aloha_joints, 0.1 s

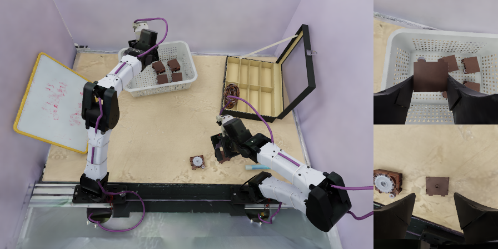R joints 36 55 29 -34 4 13, 169 -188 62, 42 22 -88, 39 -92 -5, 76. L joints -21 127 113 -25 -28 -24, 582 162 163, 80 20 -56, 27 -96 4, 58. Camera -186 12 975, 46 -4 -89, 0 -100 4
[-0.359, 2.224, 1.981, -0.429, -0.496, -0.412, 0.65, 0.632, 0.966, 0.503, -0.591, 0.066, 0.219, 0.85]

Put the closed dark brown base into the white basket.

[-0.318, 2.432, 2.120, -0.418, -0.601, -0.479, 0.19, 0.635, 0.981, 0.485, -0.605, 0.085, 0.244, 0.85]
